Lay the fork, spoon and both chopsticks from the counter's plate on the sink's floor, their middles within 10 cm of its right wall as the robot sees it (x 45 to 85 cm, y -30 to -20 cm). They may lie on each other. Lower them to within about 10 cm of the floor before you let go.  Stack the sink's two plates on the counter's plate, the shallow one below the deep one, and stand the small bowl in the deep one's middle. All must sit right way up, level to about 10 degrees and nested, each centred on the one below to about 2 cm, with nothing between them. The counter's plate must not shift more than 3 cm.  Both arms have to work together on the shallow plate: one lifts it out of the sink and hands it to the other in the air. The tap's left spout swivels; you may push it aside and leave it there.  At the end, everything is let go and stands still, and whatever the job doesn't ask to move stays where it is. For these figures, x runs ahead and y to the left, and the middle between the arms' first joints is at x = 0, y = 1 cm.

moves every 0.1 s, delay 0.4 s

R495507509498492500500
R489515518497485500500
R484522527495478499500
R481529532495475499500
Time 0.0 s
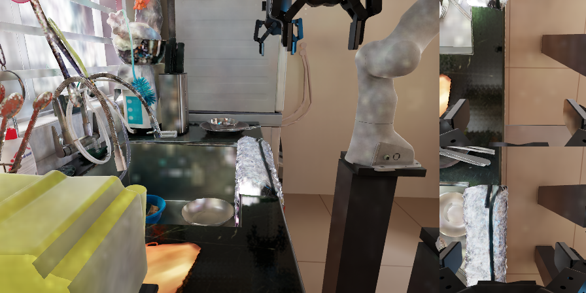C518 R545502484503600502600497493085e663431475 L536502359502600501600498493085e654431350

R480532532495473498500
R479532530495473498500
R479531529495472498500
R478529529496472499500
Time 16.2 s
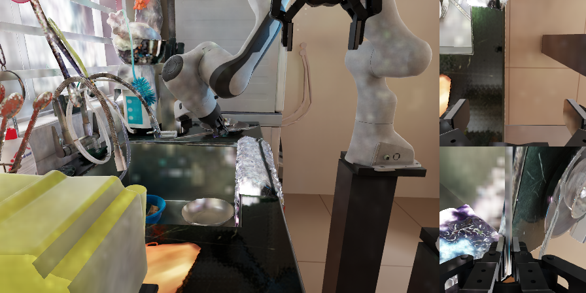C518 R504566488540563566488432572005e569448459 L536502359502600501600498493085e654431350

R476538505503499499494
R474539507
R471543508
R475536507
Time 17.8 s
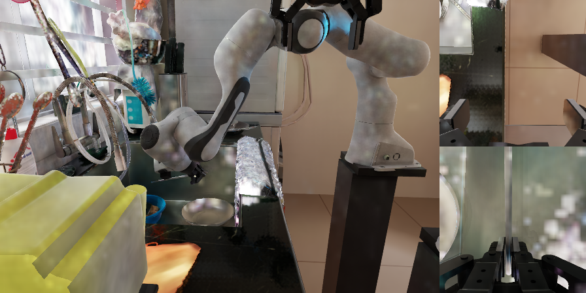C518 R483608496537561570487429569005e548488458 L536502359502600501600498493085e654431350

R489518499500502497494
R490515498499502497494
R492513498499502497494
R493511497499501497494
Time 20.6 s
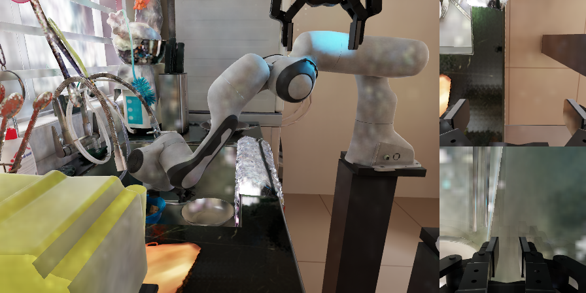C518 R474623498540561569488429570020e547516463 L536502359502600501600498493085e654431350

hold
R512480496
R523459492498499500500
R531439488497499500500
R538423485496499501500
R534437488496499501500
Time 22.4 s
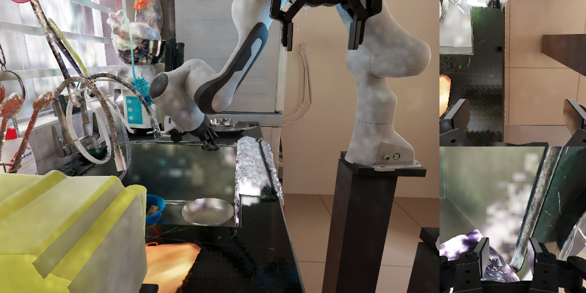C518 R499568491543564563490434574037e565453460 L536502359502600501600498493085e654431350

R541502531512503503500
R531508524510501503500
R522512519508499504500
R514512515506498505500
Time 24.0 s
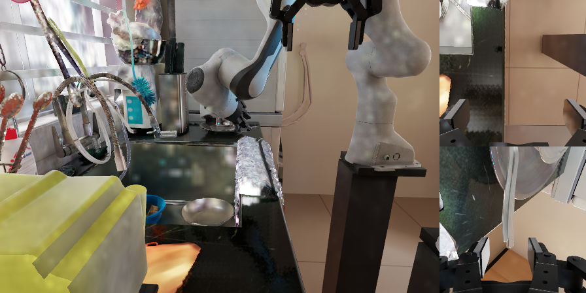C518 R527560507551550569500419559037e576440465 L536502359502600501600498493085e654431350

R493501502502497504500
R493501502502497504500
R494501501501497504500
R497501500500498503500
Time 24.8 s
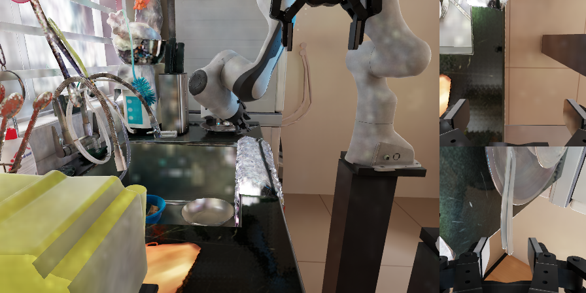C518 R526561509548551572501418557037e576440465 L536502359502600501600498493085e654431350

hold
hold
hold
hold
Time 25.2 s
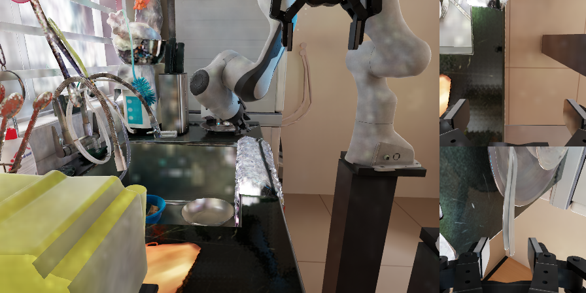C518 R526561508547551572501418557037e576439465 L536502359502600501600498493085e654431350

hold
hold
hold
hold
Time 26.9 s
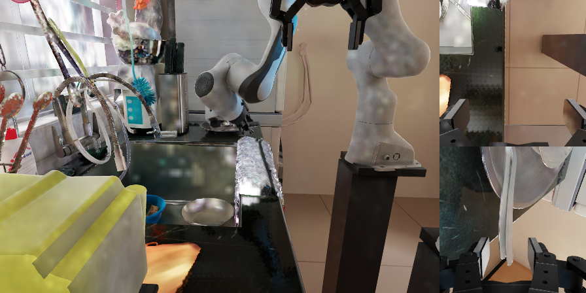C518 R530564513547552571501419558037e576439468 L536502359502600501600498493085e654431350

R503504508
R502503506
R501502505
R500501504501501500492
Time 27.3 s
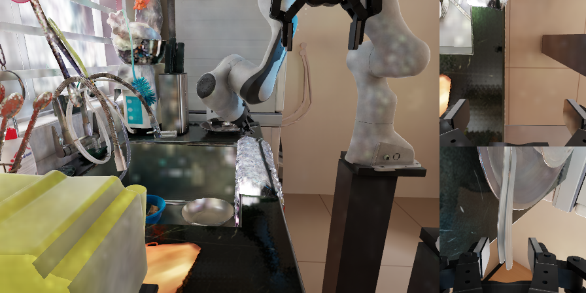C518 R531565515547552571500419559037e576439468 L536502359502600501600498493085e654431350

R499501503501501500492
R499501502501501500495
hold
hold
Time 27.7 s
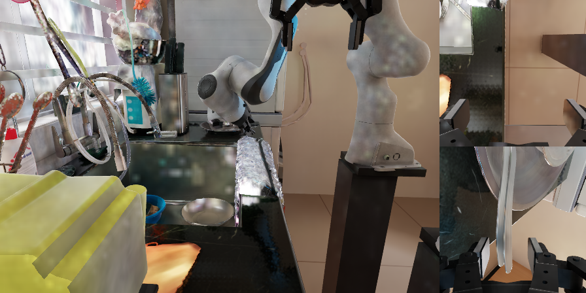C518 R531565516547552571501419559035e576439468 L536502359502600501600498493085e654431350

R498501499
R498501499
R498500499
R498500499
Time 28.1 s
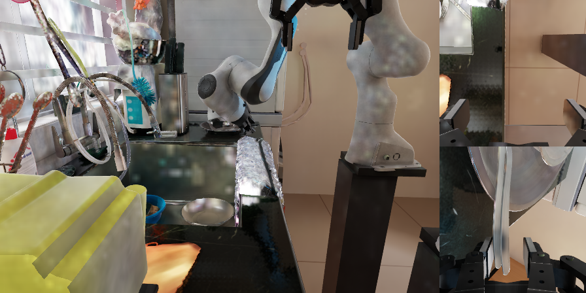C518 R531565517548552571501419558029e576439468 L536502359502600501600498493085e654431350

R498499499
R498499499
hold
R500499499500500500471
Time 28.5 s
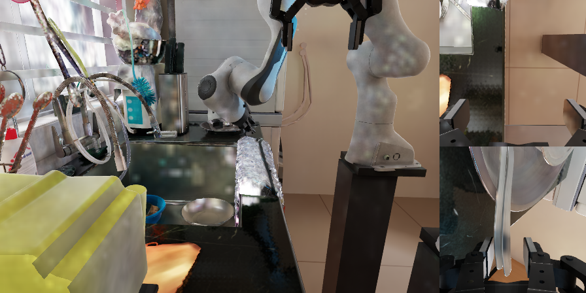C518 R531566517548551571501419558029e576439468 L536502359502600501600498493085e654431350

R501499500500500500471
R501500500500500500475
R502500500500500500484
R502500500500500500493
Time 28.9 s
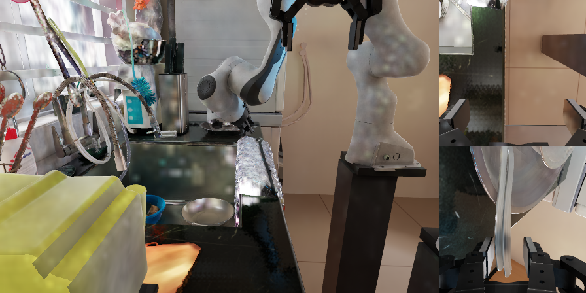C518 R531566517548551571501418558027e576440468 L536502359502600501600498493085e654431350

hold
hold
hold
hold
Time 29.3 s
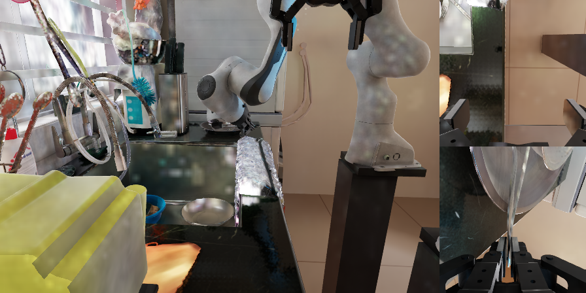C518 R531566517548551571501418558005e576440468 L536502359502600501600498493085e654431350

hold
hold
hold
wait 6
R498489494500497500496
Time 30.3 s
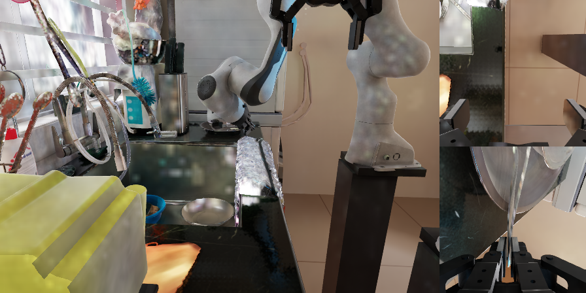C518 R531566517548551571501418558005e576439468 L536502359502600501600498493085e654431350

R495478488500495500496
R492465480500492500496
R491453473500491500496
R490444468500490499496
R490439466499490498496
R493453477499492498496
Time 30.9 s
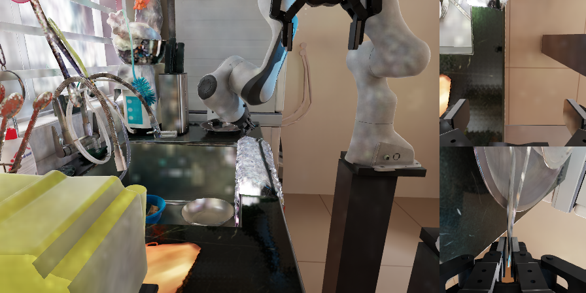C518 R530564514546551573500418557005e578438467 L536502359502600501600498493085e654431350

R496469488499495498496
R499484499499497497496
R501492504500499497496
R502495505500499496496
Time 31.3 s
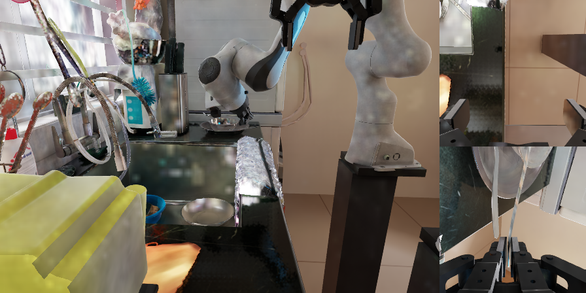C518 R527550504539551577497418557005e585433467 L536502359502600501600498493085e654431350

R501495505500499497496
R499495504
R498496503
R498497501
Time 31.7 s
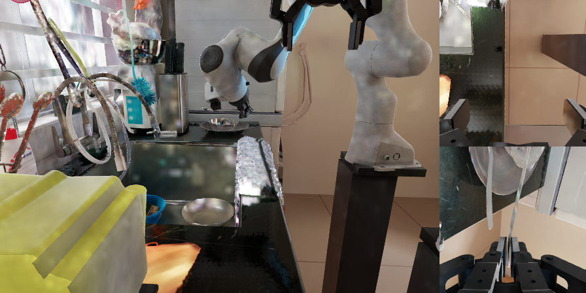C518 R527547503538552577496418557005e589431467 L536502359502600501600498493085e654431350

R498497500
R498498498
R498498498
R498499499
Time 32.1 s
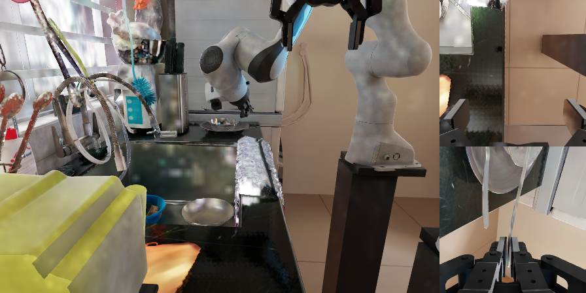C518 R527546504538551577494418557005e589431467 L536502359502600501600498493085e654431350

hold
hold
hold
hold
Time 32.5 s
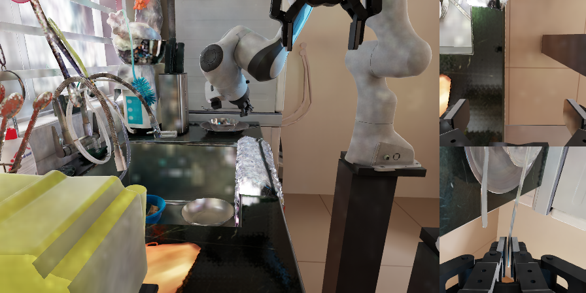C518 R527545504538551577494418557005e589431468 L536502359502600501600498493085e654431350

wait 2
R488501491499498499496
R475502483498496498496
R464503475498495498496
R469504479499496498496
R468509477499497498496
R467513477498497497496
R462515474497496497496
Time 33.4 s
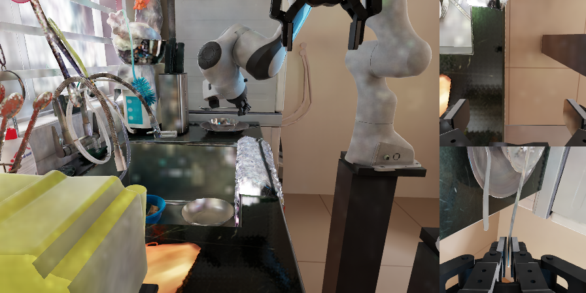C518 R522544501535553577492419559005e588432467 L536502359502600501600498493085e654431350

R471513478498497497496
R473523480497497497496
R475532483496497496496
R473540484495497496496
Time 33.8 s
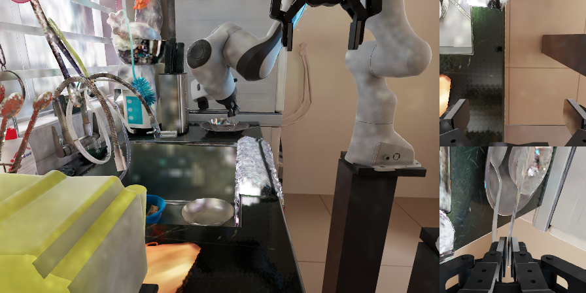C518 R512546495531554579487420559005e583435464 L536502359502600501600498493085e654431350

R478535487495498498496
R480541491495498498496
R482546494494498498496
R482552496493498498496
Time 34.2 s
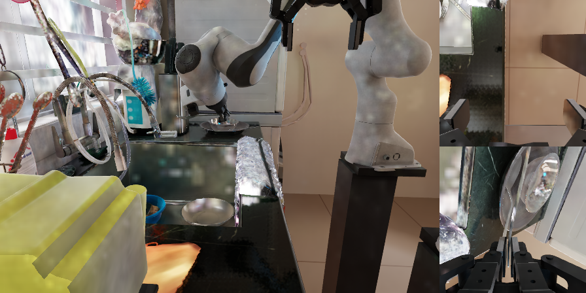C518 R504550491529554579482422560005e577440461 L536502359502600501600498493085e654431350

R486543497494499499496
R485545498495499499496
R484546498495499499496
R481551498494498499496
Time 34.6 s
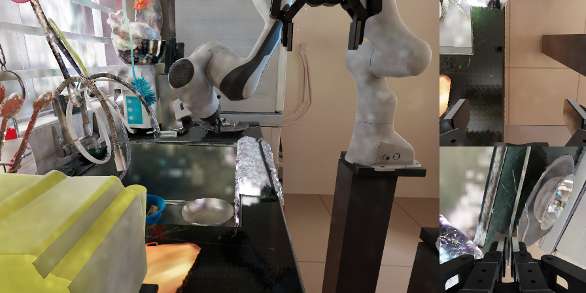C518 R499561490527556578478424561005e571446459 L536502359502600501600498493085e654431350

R484542498495499499496
R482544500496500500496
R480545502497501501496
R477550502497501501496
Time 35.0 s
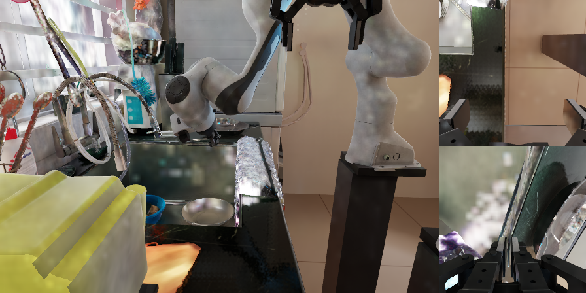C518 R496572490527558577475427563005e565453459 L536502359502600501600498493085e654431350

R481541501497501501496
R479544502
R477545503497501501496
R474549503498502501496
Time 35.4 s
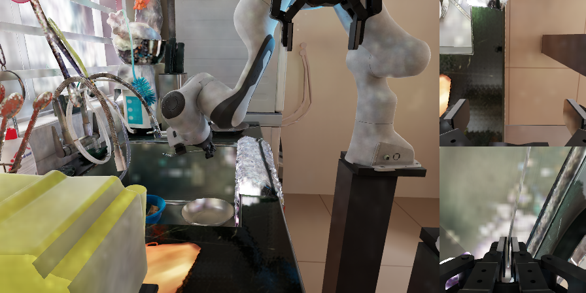C518 R492582492527559576474428564005e559460459 L536502359502600501600498493085e654431350

R479541502498502501496
R478544502498502502496
R477546502497502502496
R475548502497502502496
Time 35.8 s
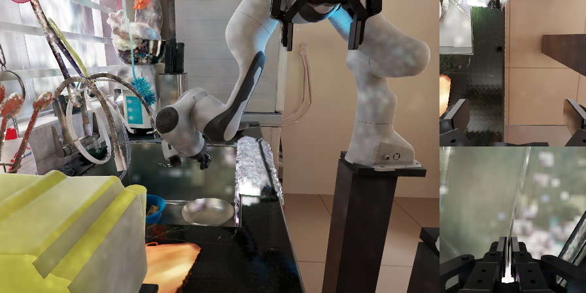C518 R488592494527559576474428565005e554470459 L536502359502600501600498493085e654431350

R480539501497502502496
R481537501498502501496
R482534500
R483531499
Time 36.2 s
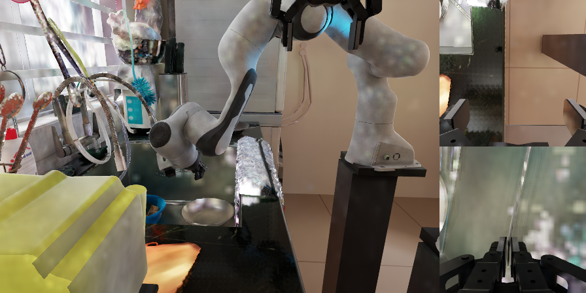C518 R483602496528559576476428565005e550480460 L536502359502600501600498493085e654431350

R486525498
R489521498
R491518498
R492515498
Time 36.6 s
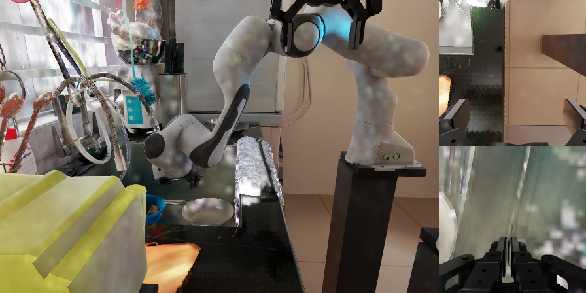C518 R479611498528560575476429566005e547490461 L536502359502600501600498493085e654431350

R493513498499502501496
R494513498
R494513498
R495512498
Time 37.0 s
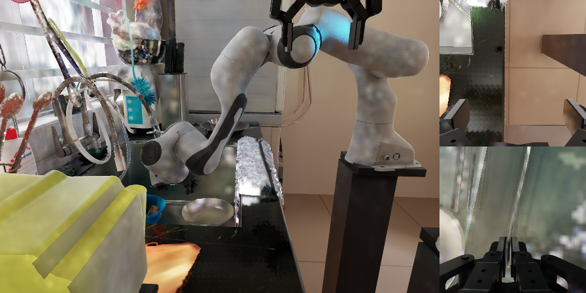C518 R476616498528560575477429566005e546496461 L536502359502600501600498493085e654431350

R496511498
R496511498
R497509497499501500515
R498507497499501500515
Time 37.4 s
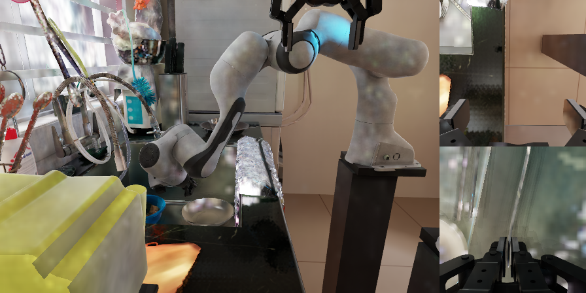C518 R475618499528561574478429566005e546499462 L536502359502600501600498493085e654431350

R499506496499501500514
R499505496499501500505
R499505496
R500505496
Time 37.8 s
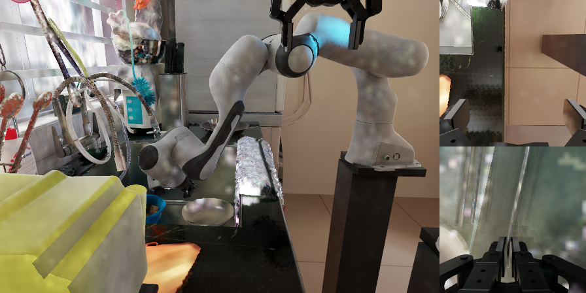C518 R474619499528561574478429567015e546501462 L536502359502600501600498493085e654431350

R500504497
R499503498
hold
hold
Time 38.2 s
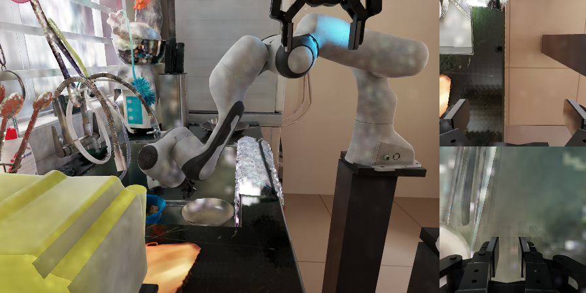C518 R474620498529561574478429567020e546501462 L536502359502600501600498493085e654431350

hold
hold
hold
hold
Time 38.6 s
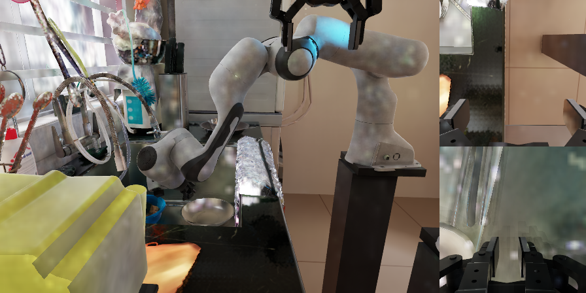C518 R474621498529562573479430568020e546503462 L536502359502600501600498493085e654431350

hold
hold
hold
hold
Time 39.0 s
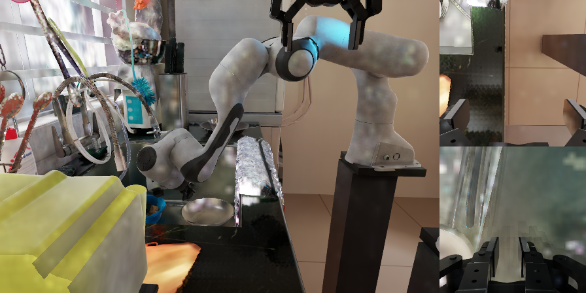C518 R474620498529561574478429567020e546502462 L536502359502600501600498493085e654431350

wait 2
R513479496499502499500
R524458492498503499500
R535438488497505499500
R543423485496506499500
R538437487496505500500
R543437486496505500500
R548438486496505500500
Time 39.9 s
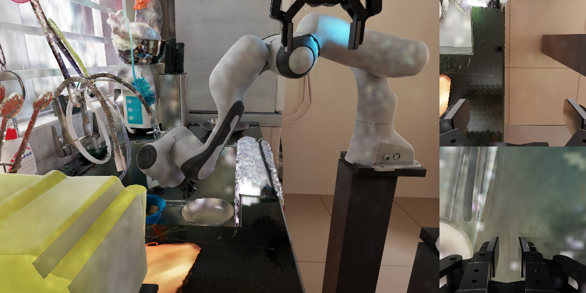C518 R476615497531561573479430568020e547496461 L536502359502600501600498493085e654431350

R552433486496506501511
R553426486497506502511
R542442489498504502507
R540439493500504503500
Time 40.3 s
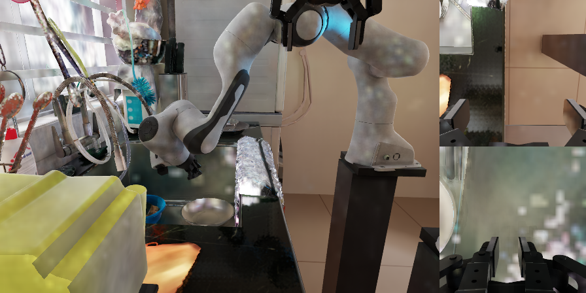C518 R483597494535563569480433571020e551477461 L536502359502600501600498493085e654431350

R539437495501505503500
R541431499503506504500
R541424502505507505500
R549432512507506506500
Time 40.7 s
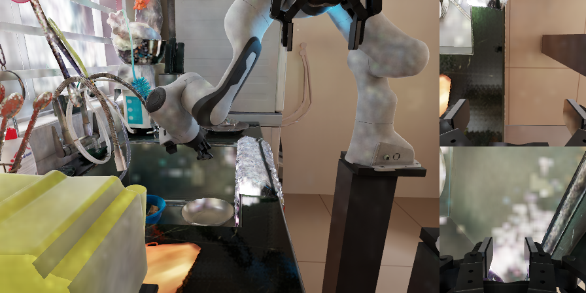C518 R492579491538565566483434574030e559460463 L536502359502600501600498493085e654431350

R557442522508506507500
R558470529508504506500
R555493535508501506500
R548509535507500505500
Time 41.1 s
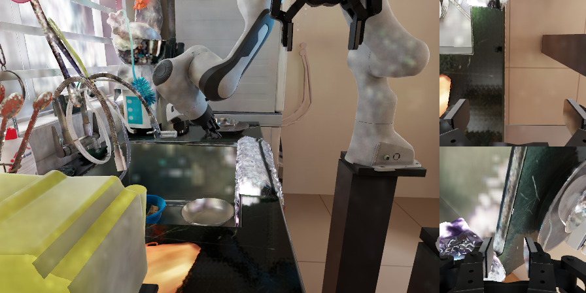C518 R501559492541563566489431572030e568447465 L536502359502600501600498493085e654431350

R536514527505498505500
R528516523504498505500
R522514519504497506500
R518512517503497506500
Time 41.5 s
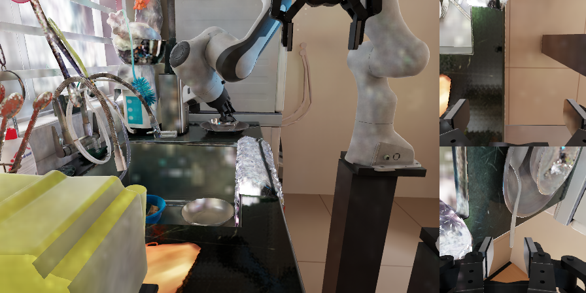C518 R515552500544559568494427568030e578438468 L536502359502600501600498493085e654431350

R516510516502498506500
R513508514502498506500
R511506512501498506500
R509505510501497506500
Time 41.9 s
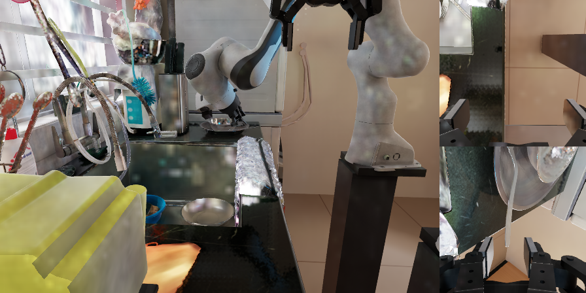C518 R522556506544556570493424565030e579437469 L536502359502600501600498493085e654431350

R508505509501497506500
R508505509501497506500
R508505509501498505500
R507504508501498505500
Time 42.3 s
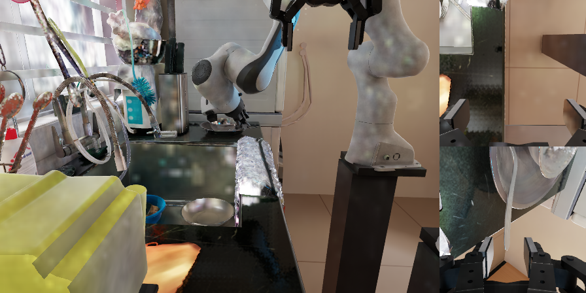C518 R526559509544555571494423564030e580436469 L536502359502600501600498493085e654431350

R504502506501498505500
R502502504500498505500
R501501503500497505500
R501501503500497505500
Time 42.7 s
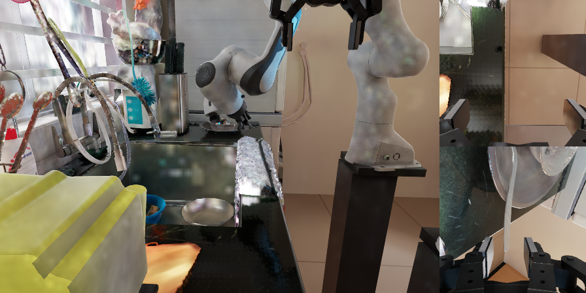C518 R528560510544555571494423563030e580436470 L536502359502600501600498493085e654431350

R501501503500497505500
R503500502500498504500
R503499501500499503500
hold
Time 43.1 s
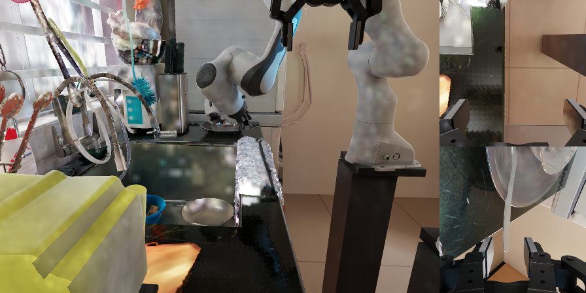C518 R528560511544555571494423563030e580436470 L536502359502600501600498493085e654431350

hold
hold
R499501499
R499502500
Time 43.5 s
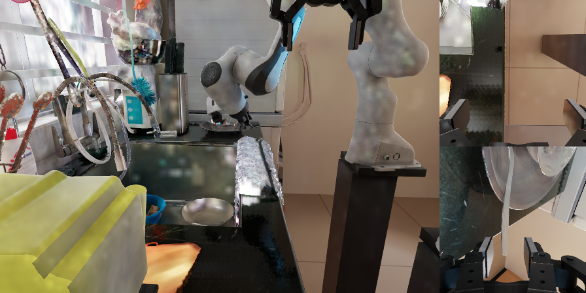C518 R528560512540556572496422563030e582435471 L536502359502600501600498493085e654431350

R499502500
R499502501
R499502501
R499502500
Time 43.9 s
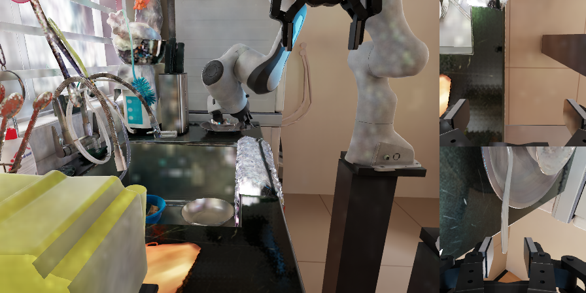C518 R529560511540557572496422563030e583434471 L536502359502600501600498493085e654431350

R499502500
R499502500
R498502500
R498501500
R498500500
R497500500
R497499500
R497499500
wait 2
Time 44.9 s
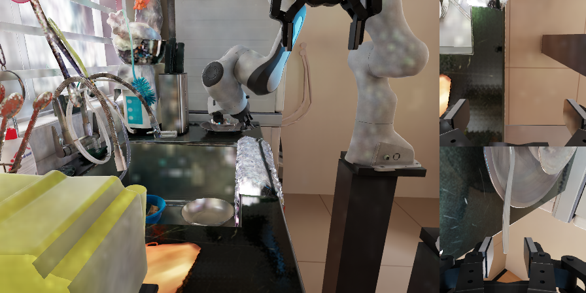C518 R529561512540556572496422563030e582434471 L536502359502600501600498493085e654431350

hold
hold
hold
R504503505
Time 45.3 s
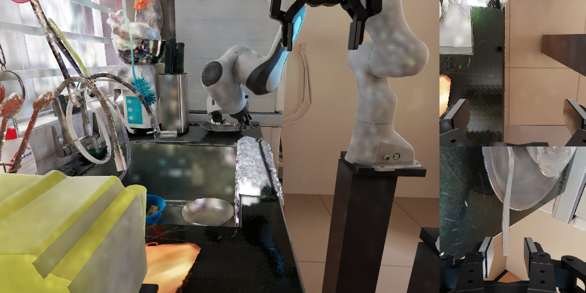C518 R528560511540557572497422563030e582435471 L536502359502600501600498493085e654431350

R507507510
R509510514
R510512515
R510512514
R509508509
R508507507
R507506506
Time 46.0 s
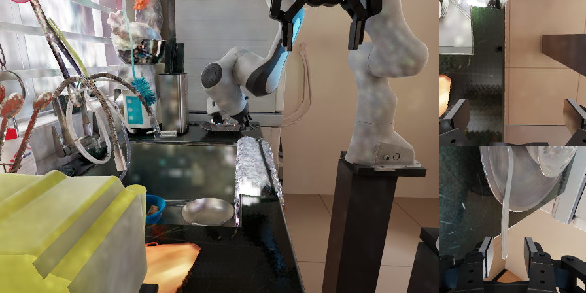C518 R529562514540556572496422563030e581435472 L536502359502600501600498493085e654431350

R508506507
R508505507
R508505507
R507505506
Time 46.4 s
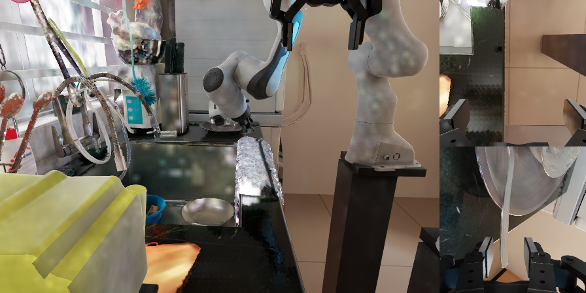C518 R530564517541556572496422562030e580436472 L536502359502600501600498493085e654431350

R506504505
R506503503
R505502502499499501494
R505502501499499501494
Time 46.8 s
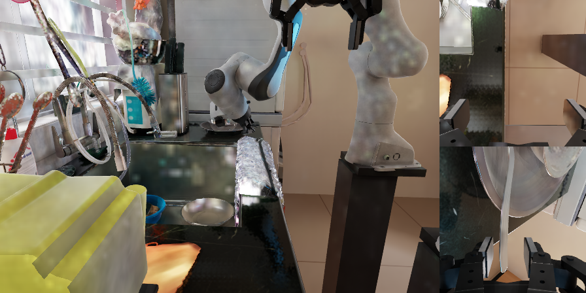C518 R531566518541556572496422562030e580436473 L536502359502600501600498493085e654431350

R505502501
R505501501
R505501501
R504499501
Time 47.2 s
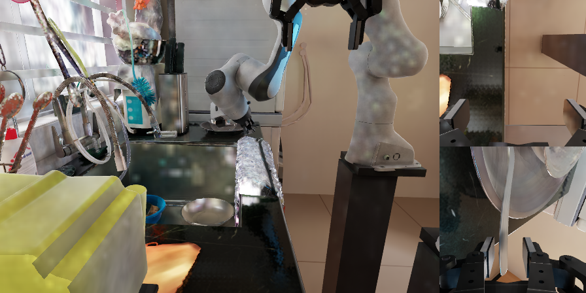C518 R531566519541556572496422563024e580436473 L536502359502600501600498493085e654431350

R502498500
R501497500
R500496499
R500497499
